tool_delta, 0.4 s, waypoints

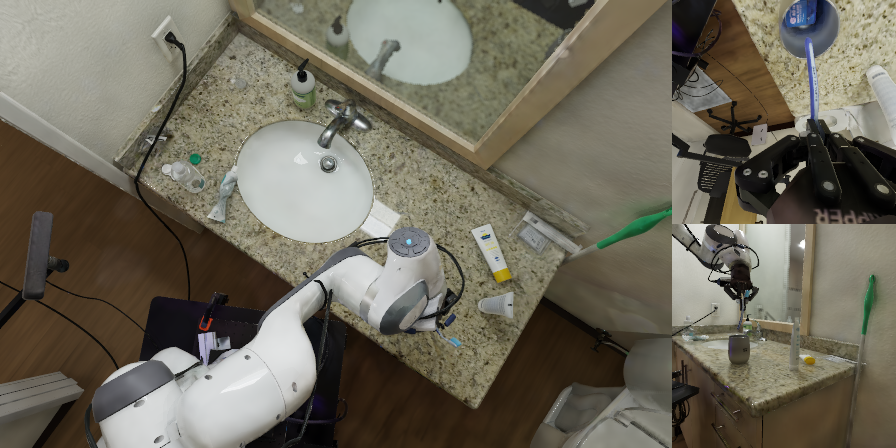R 218 1015 -28, 29 87 -41, 81 0 58, 8. Camera 1241, 0 98 19, 100 0 0

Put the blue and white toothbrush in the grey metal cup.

R527499526500493501492
